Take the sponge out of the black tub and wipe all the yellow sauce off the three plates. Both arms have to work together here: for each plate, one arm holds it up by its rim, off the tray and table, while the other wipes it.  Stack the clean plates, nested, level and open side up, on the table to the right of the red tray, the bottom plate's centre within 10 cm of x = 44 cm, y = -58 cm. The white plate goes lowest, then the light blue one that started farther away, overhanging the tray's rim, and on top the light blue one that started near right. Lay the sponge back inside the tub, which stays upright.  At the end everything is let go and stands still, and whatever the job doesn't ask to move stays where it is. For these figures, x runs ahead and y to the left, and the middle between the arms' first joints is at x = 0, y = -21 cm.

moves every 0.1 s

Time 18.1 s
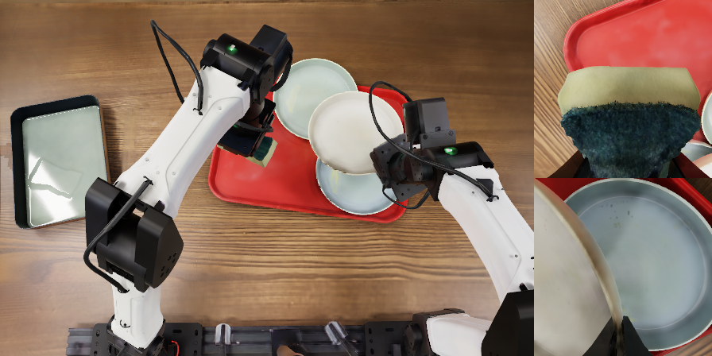C572 R557701319482594528546534418003 L492685324499600499543502590037

R570493523504482503498
R569490529507481503498
R570488532509480503498
R572489533510480502498
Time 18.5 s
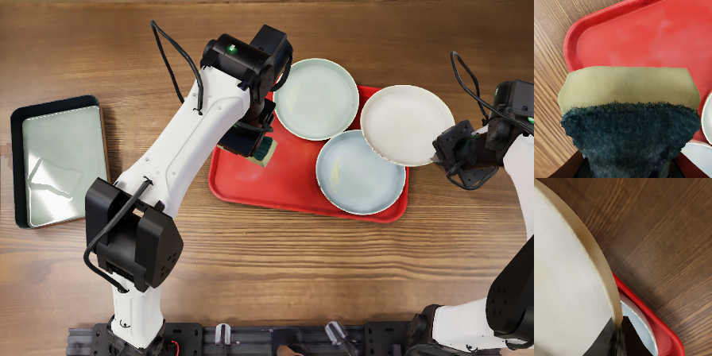C572 R585702325477594525552533422003 L492685324499600499543502590037

R575489534510480501498
R577491534511481500498
R579492535511482499498
R568507526508483501498
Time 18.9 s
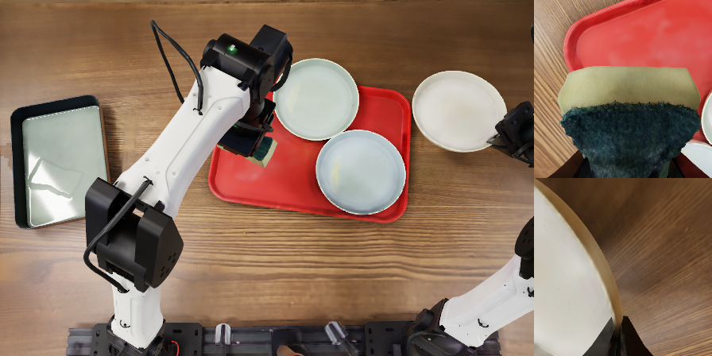C572 R613702334473593524562536430003 L492685324499600499543502590037

R558521517505484503498
R528532503502484505498
R507535496502485506498
R498523501505489503498
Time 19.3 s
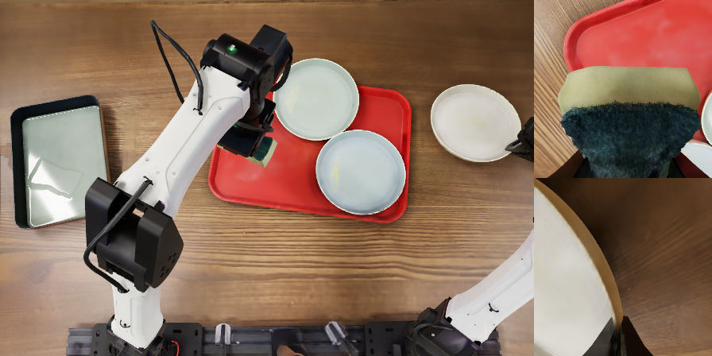C572 R624713334467593518569536437003 L492685324499600499543502590037

R499515508507493501498
R498512509506496502498
R496513506504498503498
R495512505504499503498
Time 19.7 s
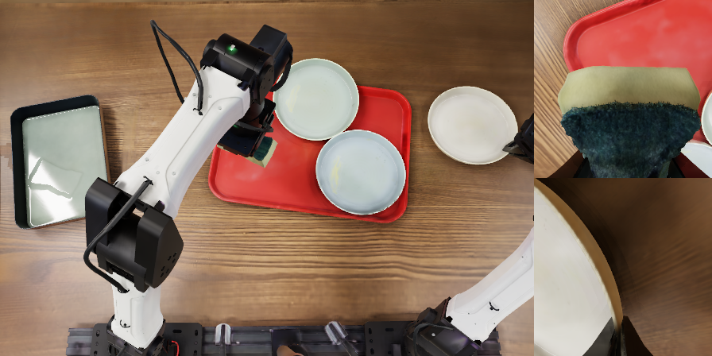C572 R625717335469593520573537442003 L492685324499600499543502590037

R496510505504499503498
R495507504503499504498
R494505504503499504498
R495503504503500504498
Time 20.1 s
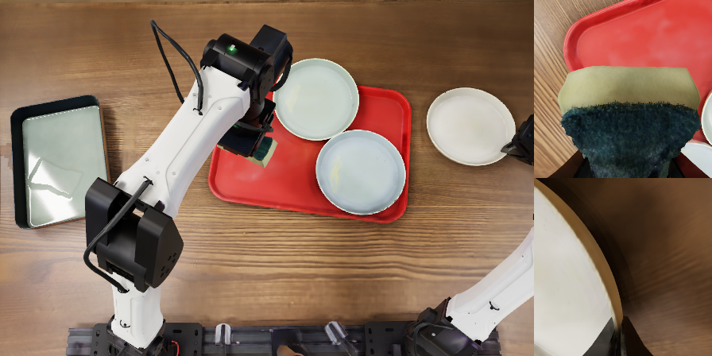C572 R625719335469593520573537443003 L492685324499600499543502590037

R495502504503500504498
R495502503503500504498
R495502503503500504498
R495502502502500503498
